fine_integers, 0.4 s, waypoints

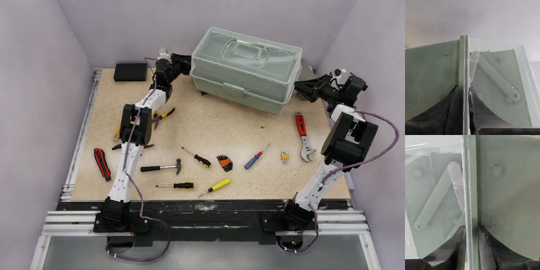R 484 -373 211, 75 65 -12, -5 -13 -99, 14. L 677 32 171, 79 -61 6, -2 6 100, 14. Camera -161 15 972, 48 -1 -88, -1 -100 0
48433,-37265,21140,-16095,6665,-6830,1383,67665,3222,17116,13831,7114,6970,1352

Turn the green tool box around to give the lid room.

47389,-36927,19696,-16184,6182,-5990,16,67367,2173,13408,14269,7203,6126,50
